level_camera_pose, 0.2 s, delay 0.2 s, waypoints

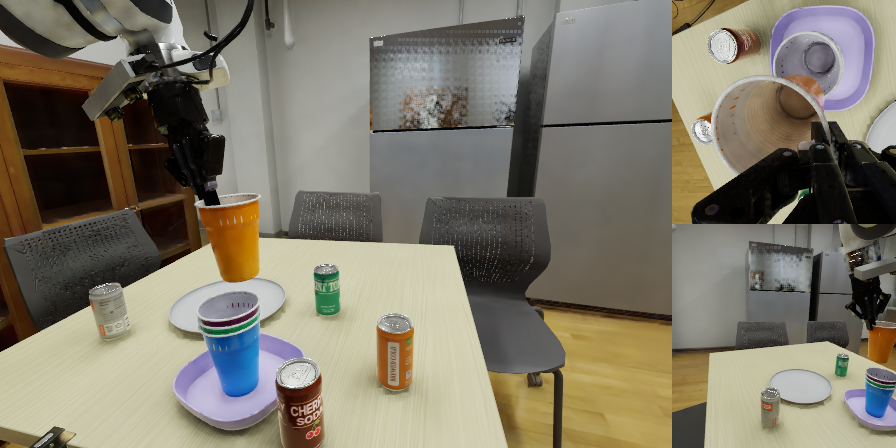R -196 87 491, 26 95 -17, -80 31 51, 6. Camera 384, -1 26 97, 100 4 0
R451522373526595483420531551006

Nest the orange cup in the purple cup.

R449525367524596484419529552006
